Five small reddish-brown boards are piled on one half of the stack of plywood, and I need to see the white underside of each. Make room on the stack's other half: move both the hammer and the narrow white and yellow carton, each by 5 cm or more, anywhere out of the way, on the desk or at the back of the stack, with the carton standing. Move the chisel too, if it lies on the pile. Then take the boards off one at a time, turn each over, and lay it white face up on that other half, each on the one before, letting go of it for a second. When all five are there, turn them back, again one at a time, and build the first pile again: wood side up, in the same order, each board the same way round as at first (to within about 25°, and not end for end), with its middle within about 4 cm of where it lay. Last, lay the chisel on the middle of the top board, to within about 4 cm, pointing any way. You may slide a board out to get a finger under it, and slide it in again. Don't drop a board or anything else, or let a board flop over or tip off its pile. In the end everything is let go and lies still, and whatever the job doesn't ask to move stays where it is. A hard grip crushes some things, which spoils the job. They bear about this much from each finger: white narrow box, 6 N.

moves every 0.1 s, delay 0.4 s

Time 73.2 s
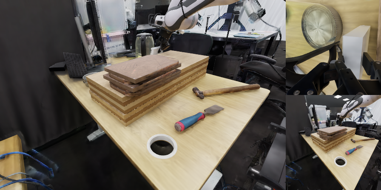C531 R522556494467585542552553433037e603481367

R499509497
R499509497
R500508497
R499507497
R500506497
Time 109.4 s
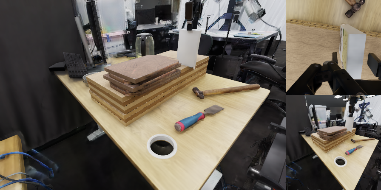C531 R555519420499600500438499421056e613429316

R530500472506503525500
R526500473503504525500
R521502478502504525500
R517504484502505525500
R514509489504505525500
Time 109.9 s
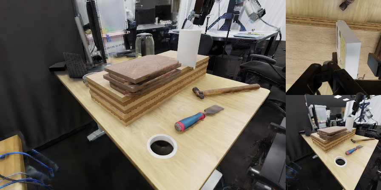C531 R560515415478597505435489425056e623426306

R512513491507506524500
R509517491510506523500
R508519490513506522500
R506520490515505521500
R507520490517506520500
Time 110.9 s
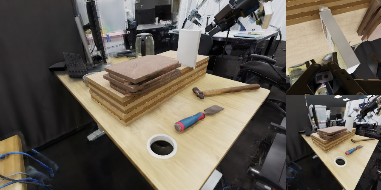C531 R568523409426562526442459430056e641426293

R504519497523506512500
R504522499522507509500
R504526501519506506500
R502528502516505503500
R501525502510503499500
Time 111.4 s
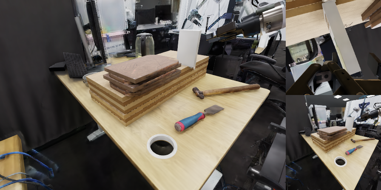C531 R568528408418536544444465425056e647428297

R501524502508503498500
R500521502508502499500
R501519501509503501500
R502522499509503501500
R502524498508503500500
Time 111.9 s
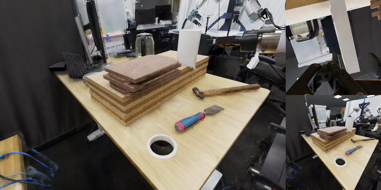C531 R568532408419510557442475423056e638427306

R502523498505502497500
R502520498503501496500
R502514498502501495500
R502508499502501496500
R501506499502501496500
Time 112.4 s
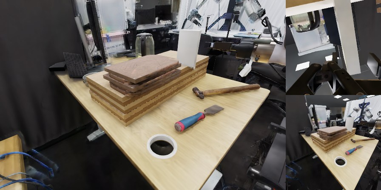C531 R568535409421499561441478422056e625428314

R501505499501501497500
R501505499
R501506498
R501505498
R501504498
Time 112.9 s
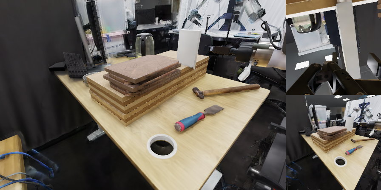C531 R568537409421499561440481422056e620429317

R501503499
hold
hold
hold
hold
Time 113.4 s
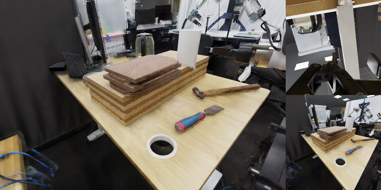C531 R568539408421500562439482423056e619429317

R495501503502500498500
R490502506504500497500
R486503509506500496500
R482504511506499495500
R479503513505499496500
R479502515504498497500
R479500516502498499500
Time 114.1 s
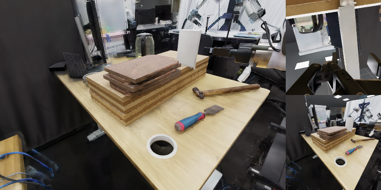C531 R568539409422500563438485423056e618429318

R480500516
R480499517e473508505
R480500517e472508504
R479500516
R479500517
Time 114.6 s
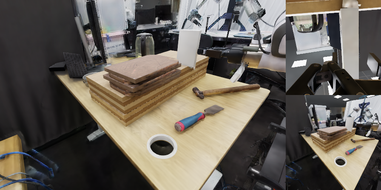C531 R562540412423500564437491423056e612430319

R486500514
R487499514
R488499513
R488499512498499502500e480507501
R487499511498499502500e479507500
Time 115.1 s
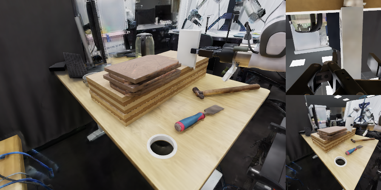C531 R556540416423500563437493423056e606432320

R486500511498498502500
R488500510498498502500
R489500511498498502500
R490499512498498502500
R492498510498499502500
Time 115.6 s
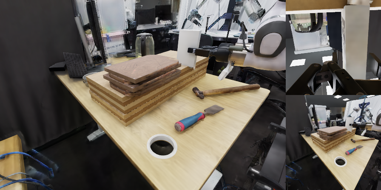C531 R554540419423500564436494423056e602433320

R493498508498499502500
R494498506498499502500e490504500
R495499505498499502500e491504500
R495499505498499502500
R496499505498499502500
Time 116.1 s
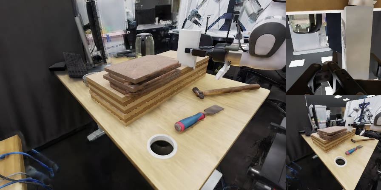C531 R551540421423500563437494423056e598435320

R497499505498499502500
R498499504
R499499502
hold
hold
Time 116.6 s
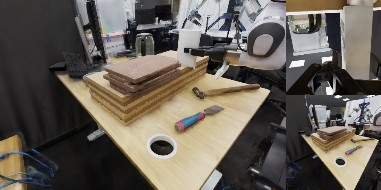C531 R550540421422500563437492423056e597435320

hold
hold
R500499499500500500486
R500499499500500500486
R500499499500500500486
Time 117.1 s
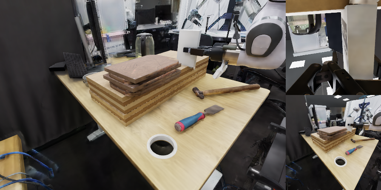C531 R550540422422500563438491422056e596436320

hold
hold
hold
hold
hold
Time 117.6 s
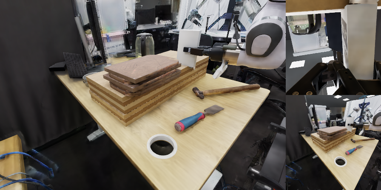C531 R550540422422500563438491422043e596436320

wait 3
R502499500
R503499502
R504499503498500501500
R504499504497499503500
R504499505494499505500e498502502
R504498506493499506500
R505499507491499507500
R504499507491498507500
R504500508490498508500
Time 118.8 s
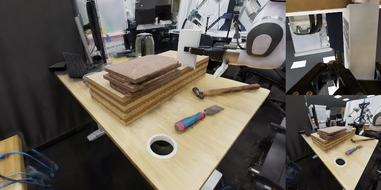C531 R551540423422500563437489423043e596436320

R505501509490498508500
R506502510489498508500
R505503510489497508500
R505505509489497508500
R504506509489497508500
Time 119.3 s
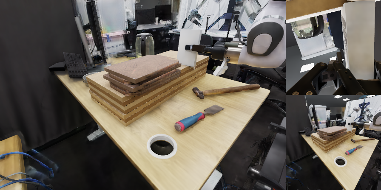C531 R552539424423500564438474426043e596436321

R503508509489497508500
R502509509489497507500
R501510509489496507500e498508516
R501510509489496508500e499508517
R502510509489497508500
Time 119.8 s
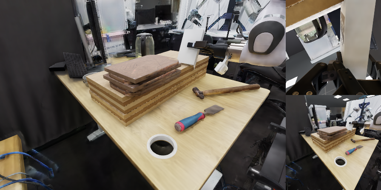C531 R556538427424499565442457431043e597436322

R503510509489497508500
R502510509489497508500
R501510509489496508500
R501510509489496508500
R501511509489496508500
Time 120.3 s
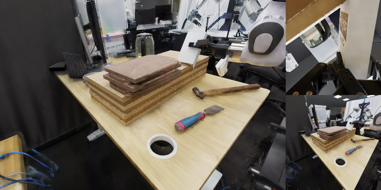C531 R558539430424500565447442438043e598437325

R501512509489497509500
R501512508489497509500
R501512508489497509500
R500512508489497508500
R500512507489497508500
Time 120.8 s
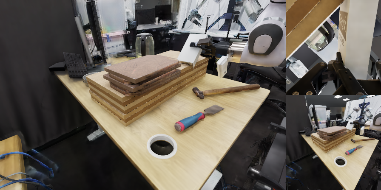C531 R560541432424500565455428447043e597438328

R500511507489497508500
R499510505490497509500
R499508503490497509500
R498507501491498508500e506503511
R498505500491498508500e508501508
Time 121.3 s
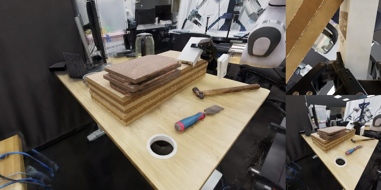C531 R561543435424500565463417457042e596440330

R498503499491499508500
R499500499490499508500
R499498498490499509500
R499498497490500509500
R500497496490500509500
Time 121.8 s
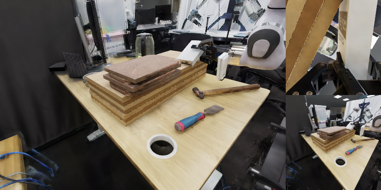C531 R562545435424500565472410468042e597441332

R500497496490501509500
R501496495488502510500
R502495495487503512500
R502493494486504514500
R502493494484505516500
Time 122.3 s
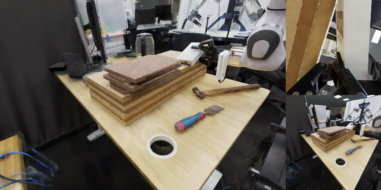C531 R561546435424501565481404479042e597441333

R503493495488504513500
R503493497493504509500
R504493498497503505500
R504493499498503503500e514493498
R503494499499503503500
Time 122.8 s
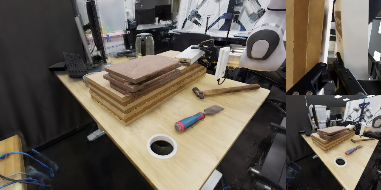C531 R561547433425502566494400496042e598441333

R503493498499502503500
R503493498500502502500
R503495498
R501498499
hold
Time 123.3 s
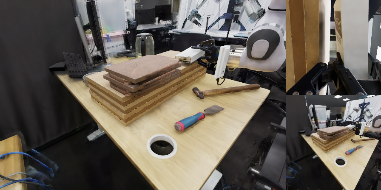C531 R561546433426501567498400500042e600440332

R499502500
R499503500
R500503501
R500503501
R500503501
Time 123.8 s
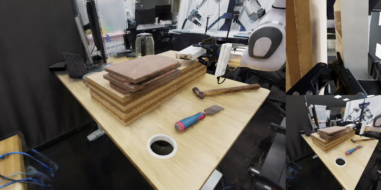C531 R562544433427500568501400501042e603438331

R500503501
R500503501
R500503501
R500504500497500502500
R500505500495500504500
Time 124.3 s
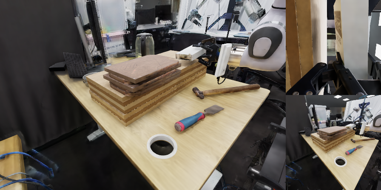C531 R562544433427500568500400500042e603438331

R500506500493500507500
R500506501491500509500
R500506502490500509500
R500506502490500510500
R500505502490500510500
R499505502490500510500
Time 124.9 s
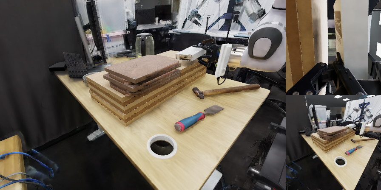C531 R562545432427500568502400503042e603438332

R499505502490499510500
R499505502490499510500
R500504503490499511500e503504509
R500504503490499511500e504504509
R501501504490500511500
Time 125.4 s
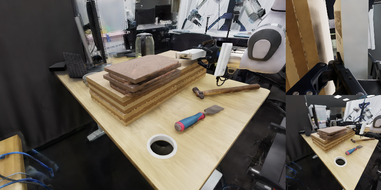C531 R562547432428501569511401513042e603439333

R501498506490500511500
R501495506489500512500
R500493507489500512500
R501491508489500512500
R502489509489500512500
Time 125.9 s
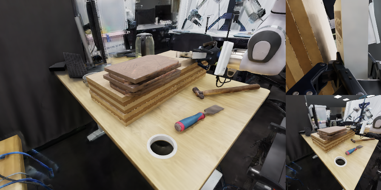C531 R563549432428501570521405523042e604439334

R503488509489500512500
R503488509488500512500
R503488508488500512500
R503487507488500512500
R503487507488500512500
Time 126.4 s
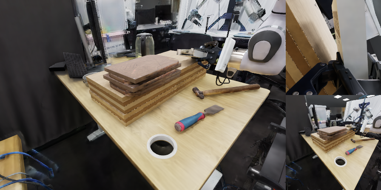C531 R564548433429501570532411533042e605439334

R503487507488500512500
R503488508488500512500
R503489508488500512500
R503489508489499512500
R504490508489499512500e513496498
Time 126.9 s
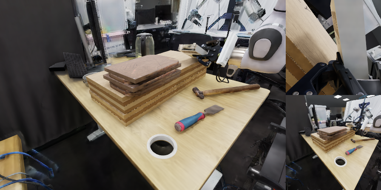C531 R566546435430500572543421543042e606438334

R504490508488499512500e513496498
R504491508488499512500
R504490507488499511500
R503491507488498511500
R503492506488498511500
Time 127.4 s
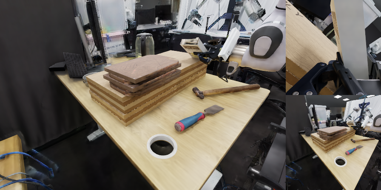C531 R568544437432500573554432550042e608438333

R503492506489498511500
R503493506489498511500
R503494506488498512500
R503495507488498511500
R503495507489498511500
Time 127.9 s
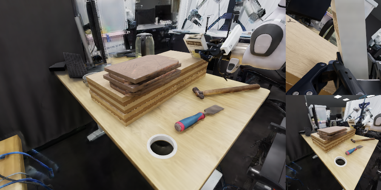C531 R570543439434500575563446556042e610437333

R502495506489497510500
R502496506490497510500
R501497505490497510500
R501498505490497510500
R501499504489497510500
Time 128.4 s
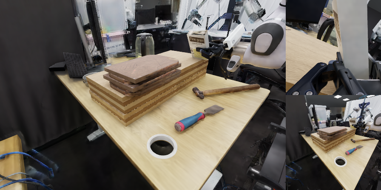C531 R573542441435499576570461560042e611437334

R501500504489496510500
R500501505489496510500
R500501505489496510500
R500502505489496509500
R500503505489496509500
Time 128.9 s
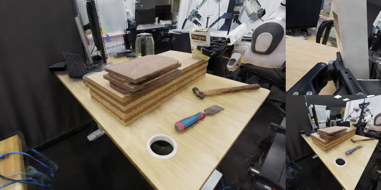C531 R574541443436499577575475562042e612437334

R500504505489496509500
R500504505490496509500
R499504504492496506500
R498505503494495504500
R497505502495495502500
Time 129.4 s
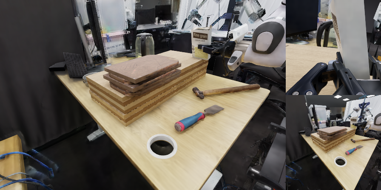C531 R576540444436499577577490563042e613437334

R496505502496495502500
R496505502496496501500
R496506502496496501500
R497506502497497501500
R498505502498498501500
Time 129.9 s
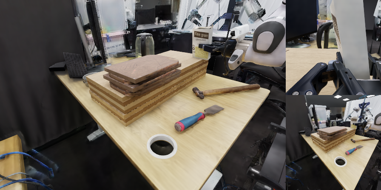C531 R577540445436499577577497564042e613437335

R498505502
R499504501
R499502500
hold
R500498499
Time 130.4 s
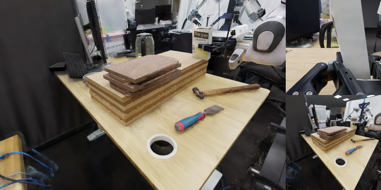C531 R576540445434500575575500566042e613437335

R500497499
R500497499
R500497499
R500497499
R500497499
R500498499
R501498499
R501498499
hold
R502499500
R503499501
R503499501
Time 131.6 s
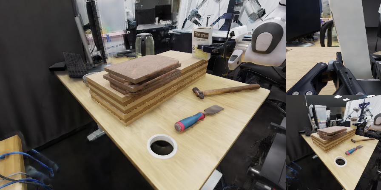C531 R576542446434500575575500566042e613438336

R504499502
R504499502
R504499503
R504499503
R504499503
R504500504
R504500504
R504500504
R503501504
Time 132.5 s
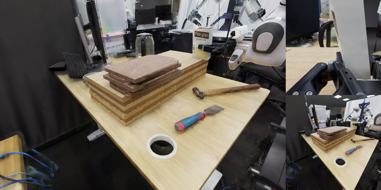C531 R577541446434500575575500566042e613438336

R502501503
R501501503
R501502502
R501502502
R501502502
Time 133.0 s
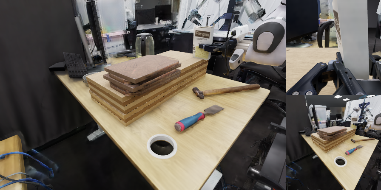C531 R578541447434500575575500566042e614438336

R500502502
R499503501
R499503501
R499503501
R499503501
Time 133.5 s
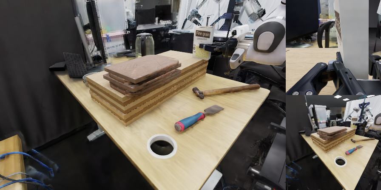C531 R578541447434500575575500566042e614438336

R499502501
hold
hold
hold
hold
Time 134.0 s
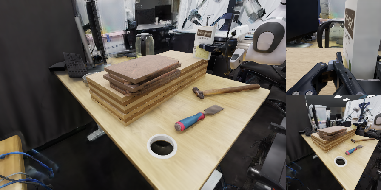C531 R579541447434500575575500566042e614438337

hold
R499499499500500500524
R499499499500500500524
R500499499500500500524
R500499499500500500510
hold
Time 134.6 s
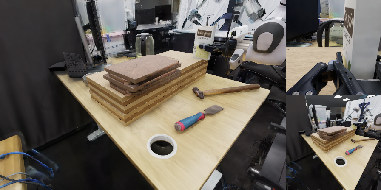C531 R578542448434500575575500566043e613439337

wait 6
R507500492494501495500
R513501486489502491500
R518498480485503488500
R520491474484504487500
R521488469484504487500
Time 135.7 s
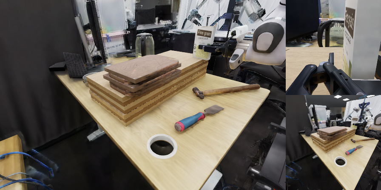C531 R578542447434501575575500566067e614438336

R521489466484504487500
R520493466485503487500
R518497468485502488500
R513506473486501489500
R508513478487499490500
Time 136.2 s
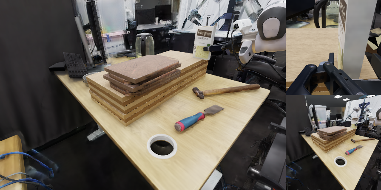C531 R585544443438527574577500564067e618432327

R503518484490498492460
R500520489492497494460
R498519494494497496460
R498516496496497497460
R498517498496498497474
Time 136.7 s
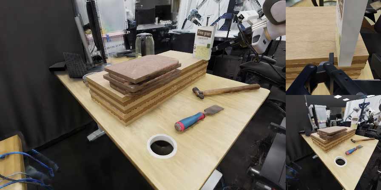C531 R592546435446549569578500562066e623428316

R498516500497498497480
R498515502497497497494
R497515503497497498500
R497514505497497498500
R497511505
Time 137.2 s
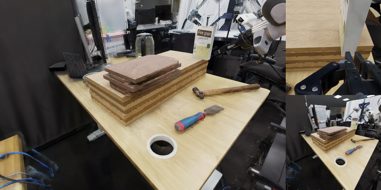C531 R592550433446554564576500565010e622428317

R498509505
R498506505
R497505504
R497504504
R497503504
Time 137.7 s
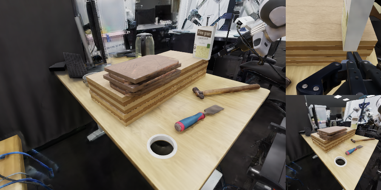C531 R592553432445557561575500567006e621429319

R498503503
R498503502
R499502501
hold
hold
